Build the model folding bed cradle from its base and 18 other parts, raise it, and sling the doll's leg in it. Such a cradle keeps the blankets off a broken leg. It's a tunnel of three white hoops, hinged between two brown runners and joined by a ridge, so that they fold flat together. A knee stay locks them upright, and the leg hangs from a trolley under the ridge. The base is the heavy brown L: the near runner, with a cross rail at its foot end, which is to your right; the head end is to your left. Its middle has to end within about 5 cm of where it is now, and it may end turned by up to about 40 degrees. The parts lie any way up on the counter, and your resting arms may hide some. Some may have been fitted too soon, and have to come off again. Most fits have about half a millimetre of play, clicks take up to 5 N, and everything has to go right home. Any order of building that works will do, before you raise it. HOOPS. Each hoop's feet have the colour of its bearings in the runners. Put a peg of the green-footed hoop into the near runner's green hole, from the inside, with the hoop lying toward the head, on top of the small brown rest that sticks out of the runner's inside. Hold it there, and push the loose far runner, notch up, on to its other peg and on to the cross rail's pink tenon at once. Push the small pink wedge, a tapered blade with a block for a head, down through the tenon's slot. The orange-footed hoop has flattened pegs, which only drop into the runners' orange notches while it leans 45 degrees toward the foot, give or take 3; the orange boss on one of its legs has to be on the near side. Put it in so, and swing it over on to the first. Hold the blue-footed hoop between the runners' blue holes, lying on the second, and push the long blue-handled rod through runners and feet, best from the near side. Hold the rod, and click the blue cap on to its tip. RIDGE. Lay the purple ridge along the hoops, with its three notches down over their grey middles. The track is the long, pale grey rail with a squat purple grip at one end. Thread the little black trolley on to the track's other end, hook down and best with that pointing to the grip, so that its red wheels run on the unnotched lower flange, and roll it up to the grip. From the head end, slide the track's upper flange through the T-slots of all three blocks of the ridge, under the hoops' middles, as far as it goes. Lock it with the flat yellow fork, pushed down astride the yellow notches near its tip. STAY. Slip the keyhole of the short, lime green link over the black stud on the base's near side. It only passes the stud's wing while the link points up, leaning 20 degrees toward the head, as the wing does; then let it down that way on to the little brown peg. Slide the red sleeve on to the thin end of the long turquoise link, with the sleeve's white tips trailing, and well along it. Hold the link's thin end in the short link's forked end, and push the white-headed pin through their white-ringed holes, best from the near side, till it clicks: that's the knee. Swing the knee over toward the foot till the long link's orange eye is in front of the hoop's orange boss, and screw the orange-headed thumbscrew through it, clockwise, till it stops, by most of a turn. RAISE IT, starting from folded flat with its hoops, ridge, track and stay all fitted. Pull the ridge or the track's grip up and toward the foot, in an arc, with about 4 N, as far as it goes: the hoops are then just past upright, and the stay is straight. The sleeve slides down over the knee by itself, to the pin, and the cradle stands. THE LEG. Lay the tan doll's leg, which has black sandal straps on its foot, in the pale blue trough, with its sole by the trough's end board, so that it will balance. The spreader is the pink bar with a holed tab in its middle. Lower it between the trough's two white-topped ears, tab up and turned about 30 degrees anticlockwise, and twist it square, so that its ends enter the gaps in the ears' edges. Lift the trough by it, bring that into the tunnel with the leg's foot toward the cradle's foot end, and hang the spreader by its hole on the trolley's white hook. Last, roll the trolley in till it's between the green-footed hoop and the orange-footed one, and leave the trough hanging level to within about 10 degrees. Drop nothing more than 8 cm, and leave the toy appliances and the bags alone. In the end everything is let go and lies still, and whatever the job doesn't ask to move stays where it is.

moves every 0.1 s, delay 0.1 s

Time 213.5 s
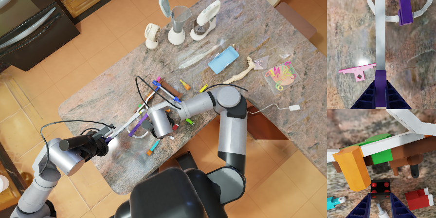C580 R503735263503600498579499561027e559653285 L433711250522596519566500424014e388655184

R501501500500501500474
hold
hold
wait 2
R501493500 L496493488499499499490
R501484500 L492486475498499498490
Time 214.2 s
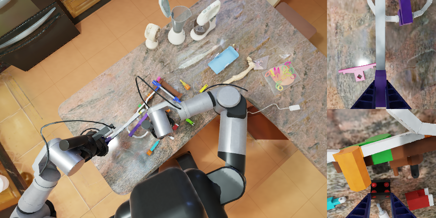C580 R503735263503600497579499561027e559653285 L433710249522596519566499425014e388654183

R500478501 L489482470499499498490
R499485501 L493488480
R498482502 L490490481497498498490
R499476502501499501490 L486488475495498495490
R497477504 L483489479496497496490
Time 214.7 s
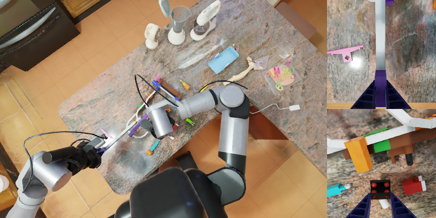C580 R503726263503600497579500561027e559648285 L429703237527595515567493426014e386647171

R496474504502499501490 L482498490495496494490
R494467506503499502490 L479505496493496492490
R492465508504499503490 L478508498492495492490
R492466508504499503490 L481513506492495492490
R491465509503499503490 L482517514493495492490
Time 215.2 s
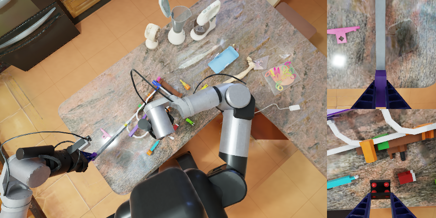C580 R500712265500600501578500563027e558640285 L419704233537593506569477431014e386646168

R491463510504499503490e499471496 L482518517493495492490e501515526
R487468512505498504490e499471495 L487519522494496494490e503511530
R484473515507497505490 L492521527496497495490
R484475515507497505490 L494522528497498496490
R489481511505498504490 L495515519497498498490
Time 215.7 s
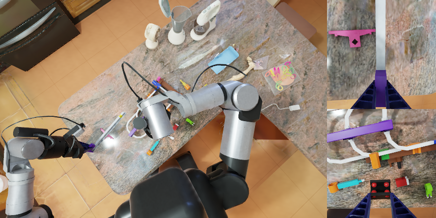C580 R494697271493599509575499566027e557630283 L412714243547588499569463438014e388655182

R486485513505498505490 L497514520498499498490
R481486518508497506490e498487496 L497518526499499498490e510503531
R476484520509496507490e497486496 L498522529498498497490e514502536
R486489514506497505490 L497513519
R483495515506497506490 L499505508
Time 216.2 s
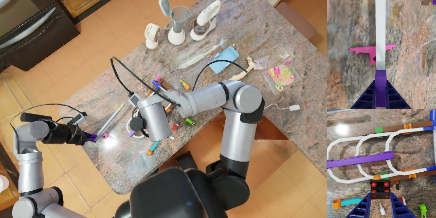C580 R485689278483596520571498570027e556625282 L411723255550586497569458441014e393658196

R476497521510496508490 L499500502
R478499518508496506490
R480509516507496506490
R478516519508496507490 Le499492501
R486516512506497504490 Le499491501
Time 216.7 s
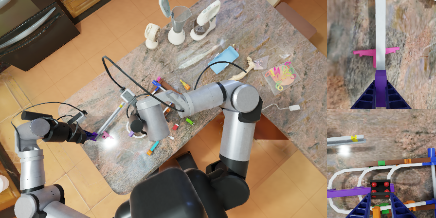C580 R474689289469589532567496574027e555627283 L411724256551586497569458441014e394659198

R490522507504498503490 L498500499
R490529507504498503490
R493533506503498502490
R496520503
R498517501501499501490
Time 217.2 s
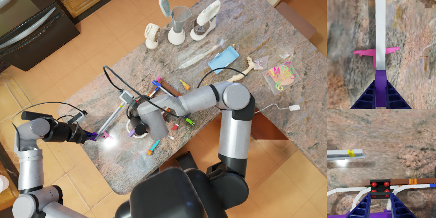C580 R468702294462584538564494576027e554634284 L411724256551586497569458442014e393657198

R496516502
R498519501
R497514502501500501490e499514502 Le500493502
R498511502e500513502 Le500492502
R499509500
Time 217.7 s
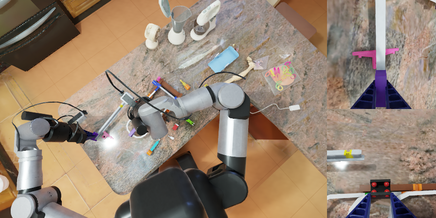C580 R466709295461583540563493577027e553639285 L411724256551586498569458441014e393656198

R499506501500499501490
R499506501
R500507501
R499507501501500500490
R499506501
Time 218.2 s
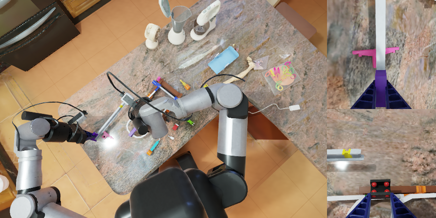C580 R466712295459582540563494578027e553642285 L411724256551586497569458441014e393655198

R500503500
hold
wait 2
R492507506
R484514512
R484517513
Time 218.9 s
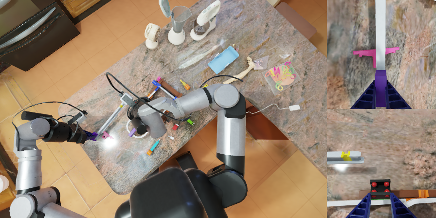C580 R463715297459582540563494578027e551643285 L411724256551586497569458441014e393655198

R487514512
R489511510
R494506506
R496505504
R495505504
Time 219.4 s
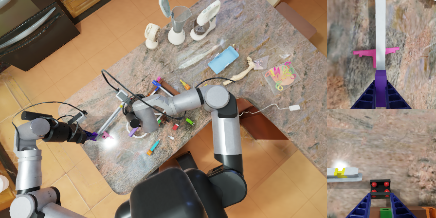C580 R457720302459582540563494577027e546647285 L411724256551586497569458441014e393655198

R494505504
R495504504
R496504504
R496505504
R496504503
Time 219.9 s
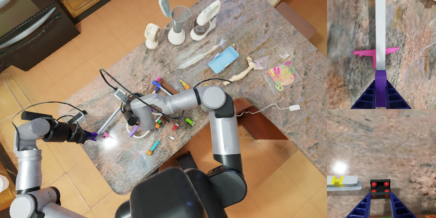C580 R455722303459582540563494577027e544648285 L411724256551586497569458441014e393655198

R497503503
R498502502
hold
hold
hold
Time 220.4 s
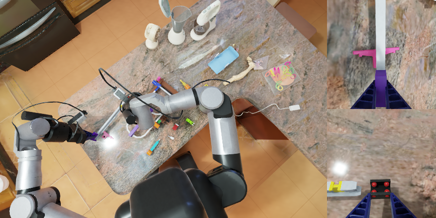C580 R454723304459582540563493577027e543649284 L411724256551586497569458441014e393655198

hold
R499500498
R497500496
R497499495
R497499495
R497498497
R499499499
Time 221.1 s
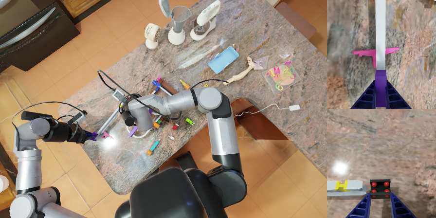C580 R453724302459582540563494578027e542650284 L411724256551586497569458441014e393655198

R500499500
hold
R500498500
R500498500
R500498500
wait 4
R499499499
R498499499
R498500498
R498500497
R498500498
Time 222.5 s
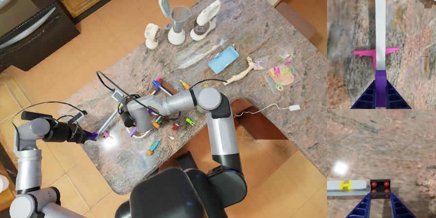C580 R452723302459582540563493577027e541649284 L411724256551586497569458441014e393655198

R497500497
R497500497
R497500498
R498500498
R498500498
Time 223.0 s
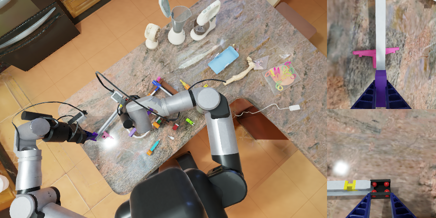C580 R451723301460582540563493577027e540649284 L411724256551586497569458441014e393655198

R497500497
R497500497
R497500497
R497500498
R497500497
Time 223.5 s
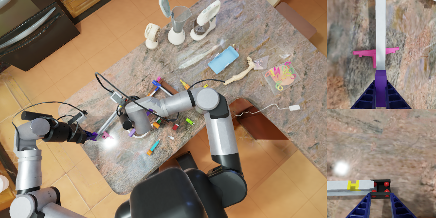C580 R451723300460582540563494577027e539649284 L411724256551586497569458441014e393655198

R498500498
R498500498
R497500498
R497500497
R497500498
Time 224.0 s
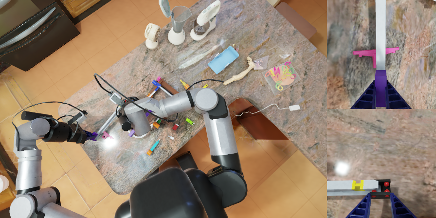C580 R450723299459582540563494577027e538650283 L411724256551586497569458441014e393655198

R497501498
R498501498
R498500498
R498500498
R497500498
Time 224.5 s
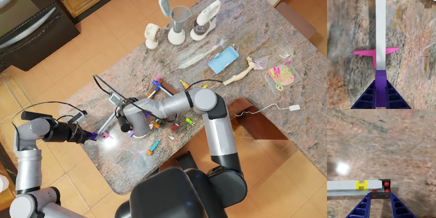C580 R449723298459582540563494577027e537650283 L411724256551586497569458441014e393655198

R498500498
R498500498
R498501498
R497501497
R498500498
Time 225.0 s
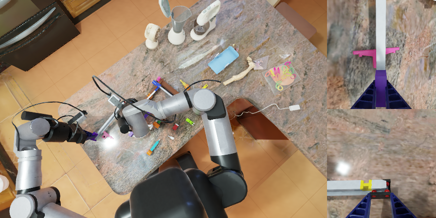C580 R448723297459582540563494577027e536650283 L411724256551586497569458441014e393655198

R498500499
R498501498
R498501498
R498500498
hold
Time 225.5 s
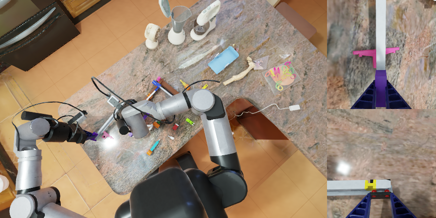C580 R447723296459582540563494578027e535650283 L411724256551586497569458441014e393655198

hold
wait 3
R498501499
R497501497
R496500495
R496500495
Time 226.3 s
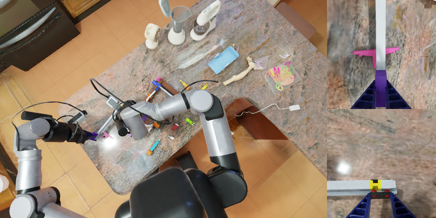C580 R446724294459582540563494578027e534650282 L411724256551586497569458441014e393655198

R496501495
R496501495
R497500496
R497500496
R496500495
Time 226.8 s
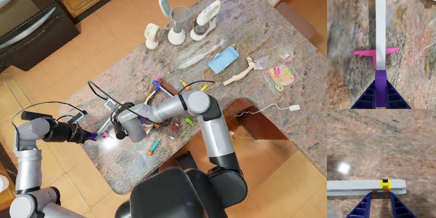C580 R444724292459582540563493578027e532650281 L411724256551586497569458441014e393655198

R495501494
R496501495
R497500496
R498500498
hold
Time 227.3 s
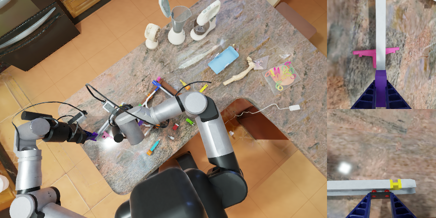C580 R442724290459582540563493578027e529651281 L411724256551586497569458441014e393655198

hold
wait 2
R500500501500500501516
R500500500500500501516
R501500500500500500514
hold
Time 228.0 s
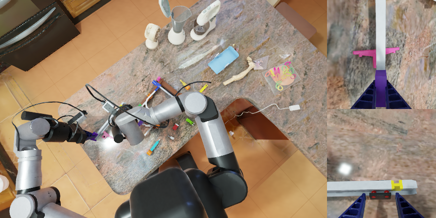C580 R442724290459582540563494578041e530650281 L411724256551586497569458441014e393655198

hold
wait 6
R509485495
R519470489
R520474503
R521489519
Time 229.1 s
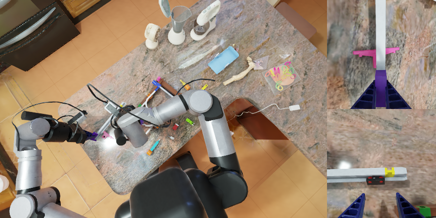C580 R448716288459582540563493578042e535647282 L411724256551586497569458441014e393655198

R520498524
R519499523e527505505
R520499524e528506505
R519500525
R511499514
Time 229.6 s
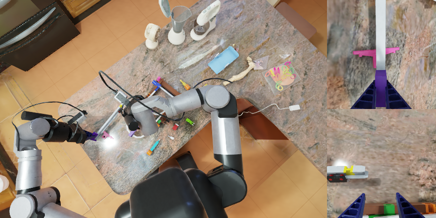C580 R458716300459582540563493578042e547647285 L411724256551586497569458441014e393655198

R509499512
R509499512
R509500513
R507500510
R505499509
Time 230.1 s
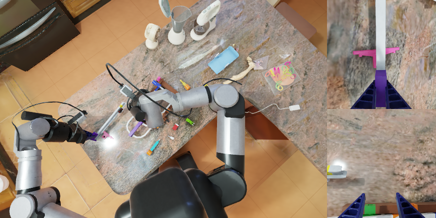C580 R464716306459582540562493578042e553647286 L411724256551586497569458441014e393655198

R504499507
R503499506
R504499506
R503499506
R503499506
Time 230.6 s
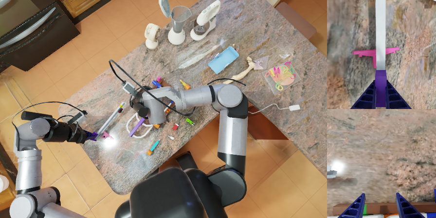C580 R466716309459582540563493578042e556646286 L411724256551586497569458441014e393655198

R502499504
R501499503
hold
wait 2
L500496499508501500490
L500492497516501499490
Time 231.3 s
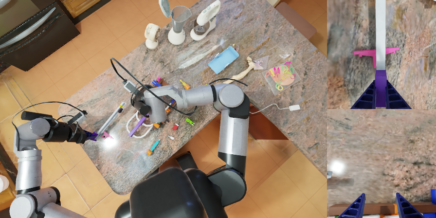C580 R467716311459582540563493578042e557646286 L411724256550586499569459440014e392654196

L501490495519502498490
L504491495518502498490
L503491495518502498490
L503491494519502498490
L502491494519501498490
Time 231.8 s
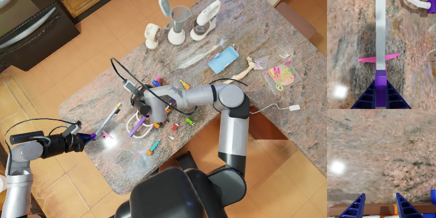C580 R467716311459582540563494578042e557646286 L411719255553580526566479428014e387652175

L502491494518501498490e502509459
L502492494516501499490e506539462
L502491495516501498490
L501493494511499497490e513546476
L499496494505498498490
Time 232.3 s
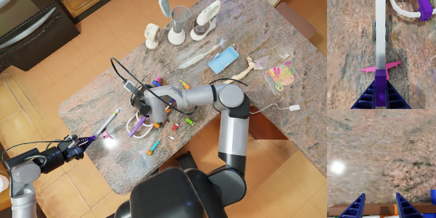C580 R467716311459582540563494578042e557646286 L412715252556569546564499423014e389662158

L501498494
L502499494501500499490e506515495
L502499494502500498490e508520496
L502498495502500498490
L501499494502500498490
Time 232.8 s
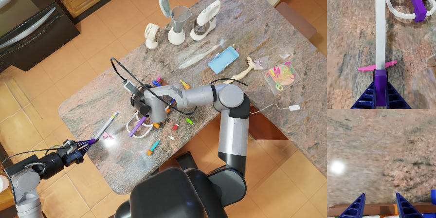C580 R467716311459582540563494578042e557646286 L412714248558565549565500424014e392671153

L502499493e508516496
L501500493501500499490
L501498495502500499490
L501498497e505511499
Le503508501
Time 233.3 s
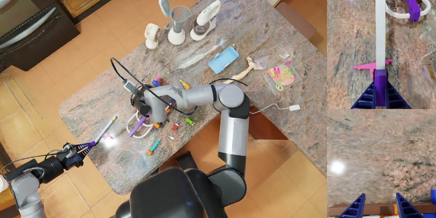C580 R467716311459582540563494578042e557646286 L413714245559563550565500424014e395676151

L501498501
hold
hold
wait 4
L501502496e502502498
L506506485497500501490e506504490
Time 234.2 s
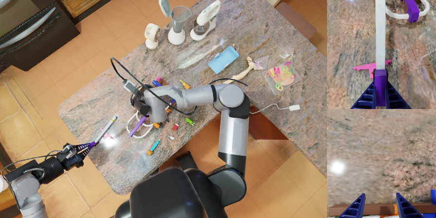C580 R467716311459582540563494578042e557646286 L413714245559563551565500424014e396678150

L511511470493499503490e511506479
L513513459491497506490e517507470
L512515451490495509490e522506463
L509514446489494511490e525502460
L505512446489493512490e526498461
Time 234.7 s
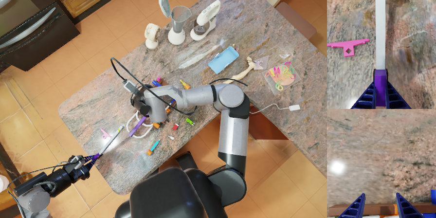C580 R467716311459582540563494578042e557646286 L418721224547577544571497430014e404680136

L502509451490492512490e525495465
L501506461491493510490e521494473
L501503475494496507490e513495484
L500501489498499503490e506498493
L500501497
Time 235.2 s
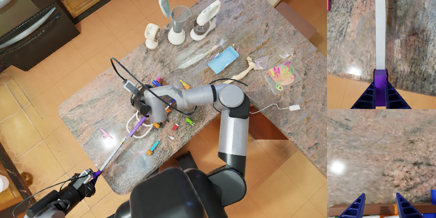C580 R467716311459582540563494578042e557646286 L418723209531587538578500437014e413679124

hold
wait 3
R500500484498495500500 L500504498496499503490
R501500469495490500500 L500506498492499506490
R501500475496492500500 L502503500495502504490e485483504
R501500476497492499500 L501502500496502503490e486481503
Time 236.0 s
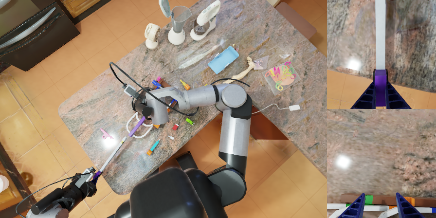C580 R467716304456584533557497582042e559646285 L418725208526591533579500438014e410677125

R501500467496489499500 L501505498494500504490
R501499465495489499500 L501505499494501505490
R502500465495489499500 L502504500494501505490
R501499464495488499500e504506500 L501504499493501506490
R501500470496491500500e502507500 L501503499494501505490e484482512
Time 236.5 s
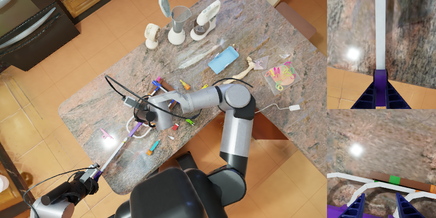C580 R468716288453586518541503591042e562645285 L418727207519595523579499439014e403670129

R501500469496491500500 L501502499498501502490e491485505
R502500464495489499500 L501500500
R502499471496490499500 L500500499
R501499471496490499500
R501500468496490499500
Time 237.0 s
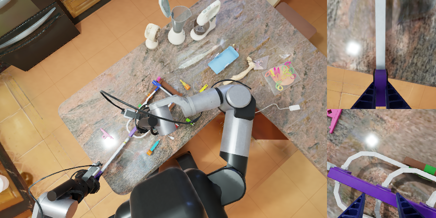C580 R469716273453588503524509596042e562647285 L418728207516597520578499438014e400665131

R500500469496491500500
R500499477497493500500e497507500
R501500482498494500500e497508500
R501500484498495499500
R501500486498496499500
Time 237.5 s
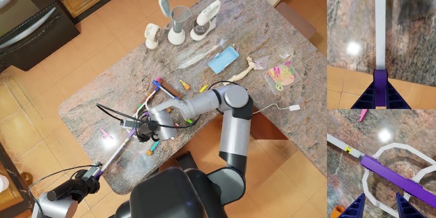C580 R469715261453588492512515598042e561649285 L418728207516597520578500438014e400665131

R500500489499496500500
R500500491499497500500 Le498495501
R500500490499497500500 Le498495501
R500500491499497500500
R501500491499497500500
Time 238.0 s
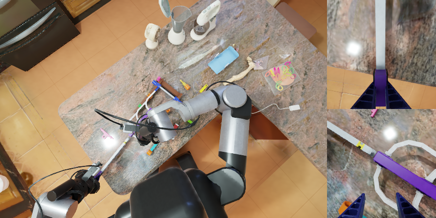C580 R470716256455588488507517598042e560649285 L418728207516597520578500438014e400664131

R500500492
R500500494
R500500497
hold
hold
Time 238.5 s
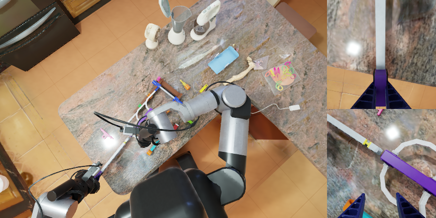C580 R470716254455588487505518598042e560649285 L418728207516597520578500438014e400664131

R500500500505494502500
R499501502511489504500
R500502502513488505500
R501502502513488505500
R502502502513488505500
R502502501513488505500
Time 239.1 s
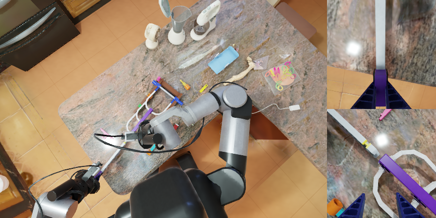C580 R469716256449586495487497599042e561649285 L418728207516597520578500438014e400664131

R502502501512488505500
R501503501512488505500
R502503502513489505500
R502503501513488505500
R502503501512488505500e511511498
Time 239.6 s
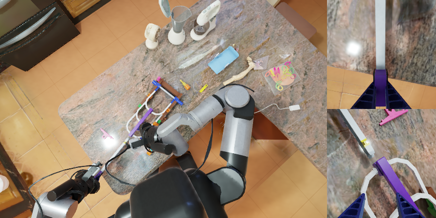C580 R469716258440580505466469589042e565651285 L418728207516597520578500438014e400664131

R502503501512489505500e512512497
R502503501512489505500
R502504501513488504500
R502504502513489504500
R502503501512489505500
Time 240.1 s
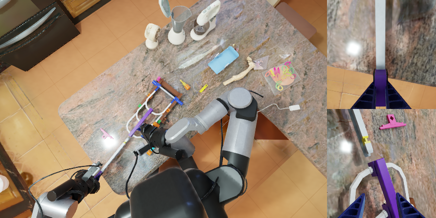C580 R468716259432572509454448572042e570654283 L418728207516597520578500438014e400664131

R503504501512488505500
R503504501512488504500
R503504501512489504500
R502503502512489505500e518509492
R502505502512489505500
